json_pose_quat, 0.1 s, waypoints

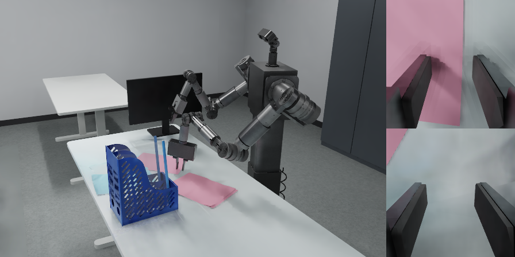R 514 -326 179, 43 5 -90, 10 -100 -1, 31. L 489 16 16, 10 -10 -99, -91 38 -13, 27. Camera 615 1835 913, -10 -93 -34, -99 11 0
{"right": {"position": [0.514, -0.326, 0.179], "rotation": [0.016, -0.974, -0.046, -0.221], "gripper": 0.031}, "left": {"position": [0.489, 0.016, 0.016], "rotation": [0.013, -0.550, 0.832, -0.070], "gripper": 0.027}}

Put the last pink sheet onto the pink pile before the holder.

{"right": {"rotation": [0.015, -0.974, -0.044, -0.223]}, "left": {"position": [0.489, 0.018, 0.015], "rotation": [0.010, -0.551, 0.831, -0.069], "gripper": 0.010}}
